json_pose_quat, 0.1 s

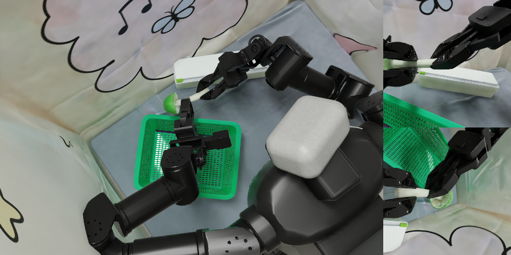R 389 31 211, 11 76 -64, 99 -14 0, 13. L 397 76 207, 66 -51 -55, -58 12 -80, 8. Camera 142 247 1434, 14 -10 -98, -58 -81 0
{"right": {"position": [0.389, 0.031, 0.211], "rotation": [0.278, -0.683, -0.595, -0.320], "gripper": 0.013}, "left": {"position": [0.397, 0.076, 0.207], "rotation": [0.152, -0.490, 0.732, -0.447], "gripper": 0.008}}

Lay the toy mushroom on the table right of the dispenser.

{"right": {"position": [0.388, 0.032, 0.212], "gripper": 0.000}, "left": {"gripper": 0.000}}
